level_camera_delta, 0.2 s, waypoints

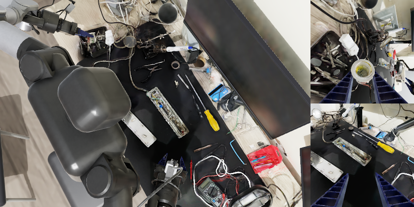R 76 1314 111, 20 50 84, 97 0 -23, 58. L -298 1357 667, 87 50 -6, 45 -82 -37, 39. Camera 1471, 0 97 25, 100 0 0

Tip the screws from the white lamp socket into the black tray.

R500500500500500500501 L504502500493496501461
